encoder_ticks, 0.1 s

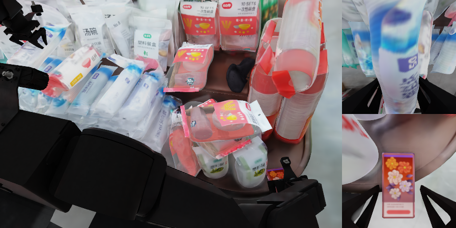R joints -14 42 8 -30 -6 49 8, 330 -534 35, 39 19 -90, 43 -90 0, 91. L joints 124 -65 -119 112 107 43 -81, 388 348 540, 9 0 -100, 0 -100 0, 62. Camera -95 -396 966, 55 33 -77, 33 -93 -16
1888,2527,2139,1703,1983,2607,2141,91,3464,1311,697,3324,3260,2543,1123,62

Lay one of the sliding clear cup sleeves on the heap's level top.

1882,2519,2146,1709,1992,2600,2137,90,3444,1279,673,3292,3237,2492,1144,52
